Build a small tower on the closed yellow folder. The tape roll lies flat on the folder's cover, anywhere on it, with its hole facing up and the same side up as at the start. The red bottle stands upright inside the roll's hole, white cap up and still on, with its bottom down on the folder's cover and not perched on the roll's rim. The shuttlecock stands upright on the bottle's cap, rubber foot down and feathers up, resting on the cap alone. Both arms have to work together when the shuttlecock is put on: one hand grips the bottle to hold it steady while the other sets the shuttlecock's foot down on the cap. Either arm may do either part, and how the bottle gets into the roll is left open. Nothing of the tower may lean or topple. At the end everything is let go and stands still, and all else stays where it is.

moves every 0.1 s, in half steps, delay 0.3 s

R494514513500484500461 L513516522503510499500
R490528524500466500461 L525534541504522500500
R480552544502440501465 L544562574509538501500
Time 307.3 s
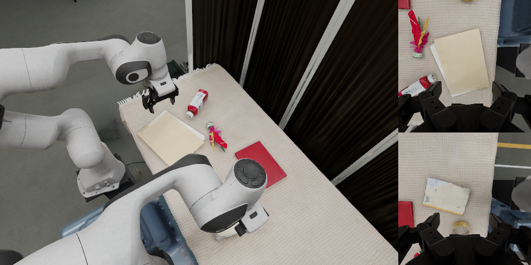C559 R523700292497600498415497447085e424614232 L461699401499600499414499448085e361615341

R475572560503422499475 L556588600512550503500
R470586568503410499485 L567604613513558506500
R468592567503406499494 L571612618512562507500
R470592566503404499500 L576612618512562507500
R472590565503402499500 L581608621513562506500
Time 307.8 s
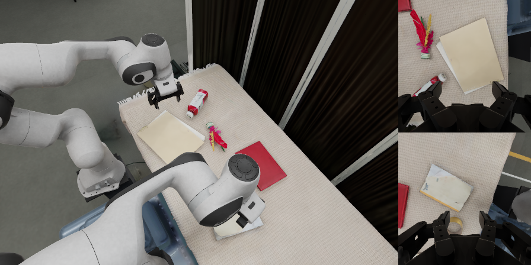C559 R520707300498600498438497422046e428613232 L468707413503600506405505468085e370611348

R473588563503402499500 L582606622515564507500
R475588564503402499500 L582606622515564507500
R476590563500402500500 L581610621515564507500
R476592563500402500500 L579616620517564506500
R476596558500402500500 L568616607516558505500
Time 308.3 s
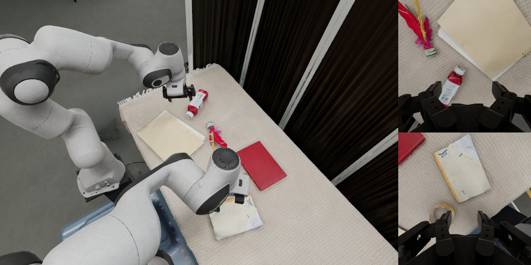C559 R514722313499600499494499400046e440609235 L481724434506599514400505506085e393607363

R477600556503402499500 L559614592515552507500
R485596545503412499500 L543596568510538506500
R488590535500420500500 L531580549507526504500
R495576520500442500500 L520550533503516502500
R500564512500460500500 L512528519502508501500
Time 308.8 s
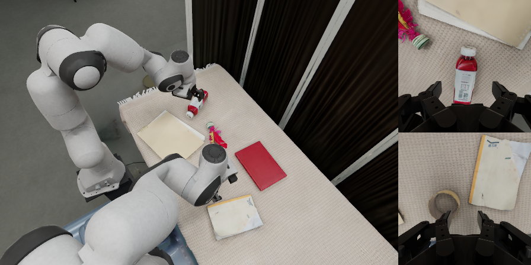C559 R509738324500600500552500415046e453607246 L492743450510597520408501540085e414612377

R503542507501478498500 L509514512
R504524505501486498500 L506508509
R504510505503492499500 L506508506
R504504505503494499500 L504508505
R504502505 L502510504
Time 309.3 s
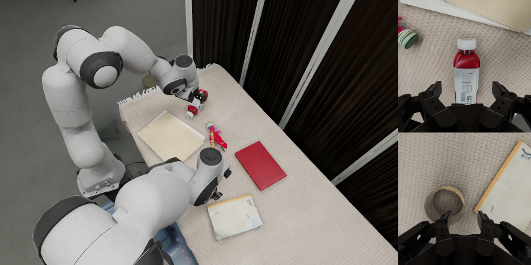C559 R508749326499600499571499430046e460607256 L494748454510597521410500544085e421615381

R501502505 L502510504
R500502504 L503508502
L503504499
hold
hold
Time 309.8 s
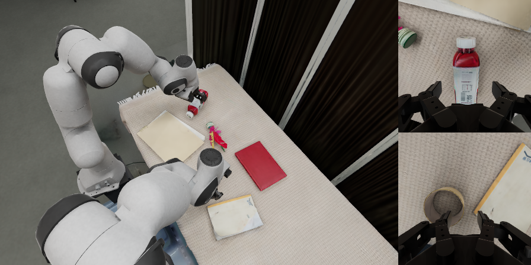C559 R508749327500600500573500432046e460607257 L494749454510597521411499545085e422616382

hold
hold
hold
hold
hold
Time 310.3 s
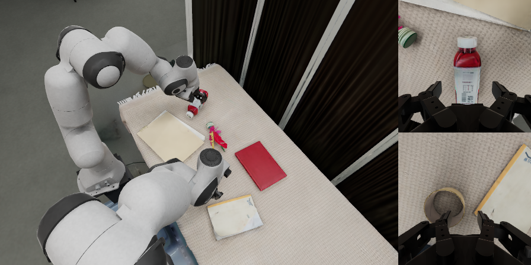C559 R508749327500600500573500432046e462607259 L495749454510597521411500545085e423617383

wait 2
R500534500 L501526505
R499568502 L503554511
R498588499 L507580516
R497598498 L509600520
R498572499 L513596522
R499544502 L515586521
R501518505500500500460 L515556518
R501504510500500500460 L515532514
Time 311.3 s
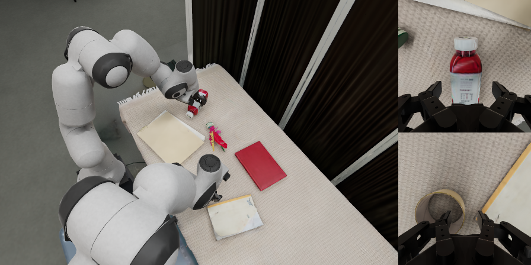C559 R508761326500600500573500432046e466609267 L494760456511597521411500545085e428620387

R499498509500500500460 L513514510
R497498505500500500468 L509506508
R496500500499500502478 L507504504
R495502497499502502488 L505506503
R492468502499500502495 L503506502500500500460
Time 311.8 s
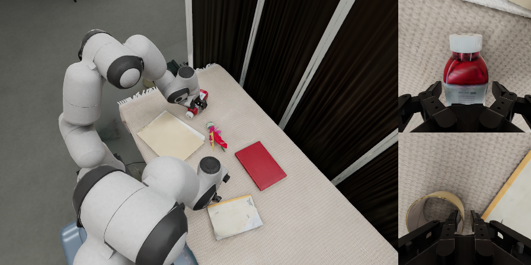C559 R509763327501600500573500432012e468611272 L496766458510597521411500545085e433625391

R490436508497500501495 L503506502500500500460
R470410545497500501495 L502506501500500500460
R455392578 L501504503500500500460
R436404609 L500470500496498500460
R425426623 L498438499491496499460
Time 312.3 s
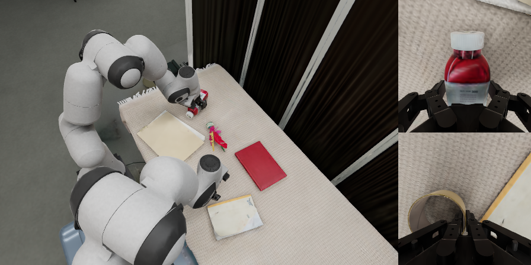C559 R507760330499600500573500432005e466610271 L496767458510597521411500545062e433626391

R424458629496502495495 L494410494473486495460
R427480631493504496495 L489380487455476494460
R434498633493504496495 L483358478443472489460
R440508637492504498495 L477348472439470489460
R443514641491504495495 L473362463443472489490
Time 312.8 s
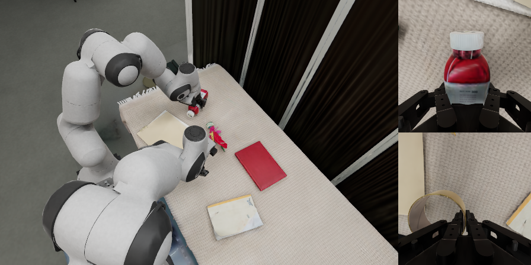C559 R492745354500600502574502433005e461609270 L497763457511599510408507538051e429624392

R445514644491504495495 L473382456447474491490
R446518647491504495495 L478412456459482494490
R445520649491504495495 L481432458468486495490
R460534628492504493495 L487452467480492498490
R473546606494504494495 L492462474488496500490
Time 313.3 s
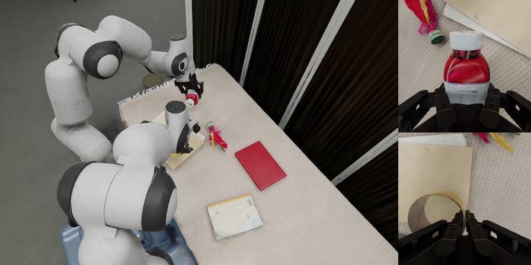C559 R476746380500600501574501433005e461615285 L493744454520596479404523514051e418618391

R496550565494504494495 L495466478493500500490
R513548533494504494495 L495466481
R522540513494504494495 L494466482
R525530506497504493495 L492466486
R526522504498504492495 L493468489
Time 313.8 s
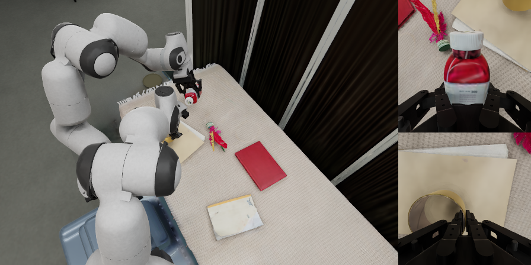C559 R467753398499600499574500433005e462624300 L492742452522594473404526509051e416617390

R526516504500502493495 L494476491
R525514506500502493495 L494486494
R526512507502502492495 L495498497
R526510507502502492495 L495508497
R526508507502504492495 L495510497
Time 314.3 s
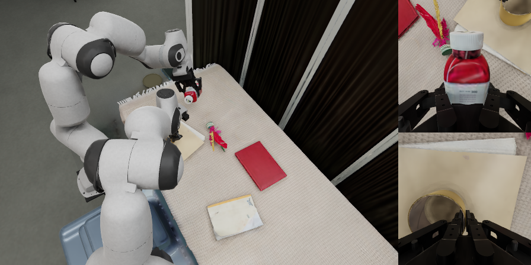C559 R467759398499600497574498433005e463627304 L492737450522593471404526510051e415615389

R525504506502504492495 L497510498
R525502506502504492495 L497508501
R525502506502502492495 L501504503
R525502506501502494495 L501502505
R525502506501502494495 L501502505
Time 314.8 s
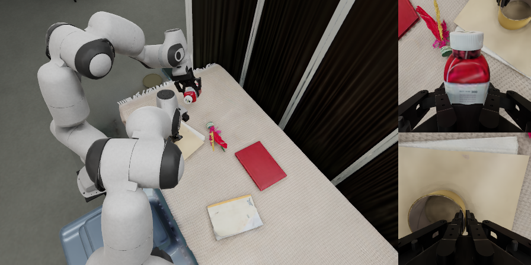C559 R467760398499600497574498433005e463628305 L491737449522593470404525509051e414615388

R520502505503502495495 L501502505
R514502504 L501502505
R507500500 L501502505
L501502505
L502502504
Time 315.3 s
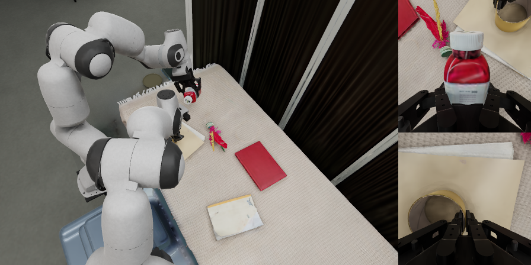C559 R469760399502600498573497432005e463628305 L491737449522593470404525509051e414615388

hold
hold
hold
hold
hold
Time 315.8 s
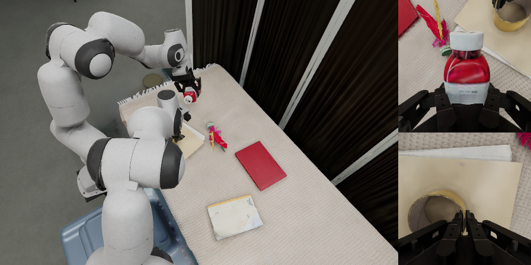C559 R470760399503600498573497432005e463628305 L491737450522593471404526509051e414615388

R498500499500500500537
R500500500500500500537
R500498500500500500535
R500496500500500500525
R501474503500500500516
R501452503500500500506
R515410509503480499500
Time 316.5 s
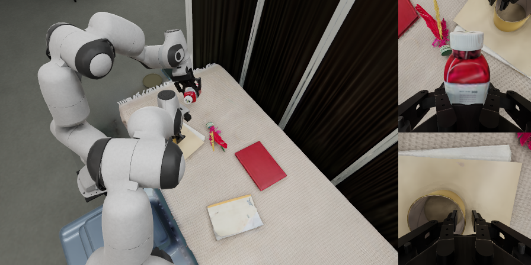C559 R470760399503600498573497432035e464628305 L491738450522593471404526509051e414615388

R531372514504462500500
R573372526504434500500
R609386536504416500500
R638434546504404500534 L489494487489494498490
R651476556504398500534 L480486471477488495490
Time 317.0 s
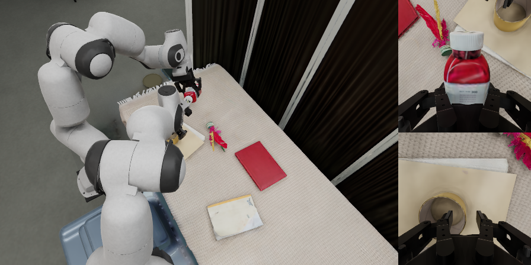C559 R474748402503600503582499443042e466625302 L491738450522593471404526509051e414615388

R648514564505396503531 L467478447460478492490
R644538575505394503521 L454470425446472488490
R619558577504404505512 L444462415438468486490
R600568575504412505500 L439456407437466485490
R560566560501436505500 L440450403435466484490
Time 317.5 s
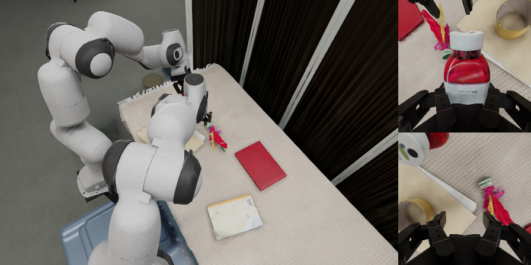C559 R503741410501599511600498502073e477628300 L489737446526588461404527497051e413615389

R528560547500454504500 L444448400435464484490
R505536534498472503500 L445446399435464484490
R494514525498482503500 L447446398435464484490
R493498515496490502500 L449444399435462484490
R497490510496492502500 L451444400435462484490
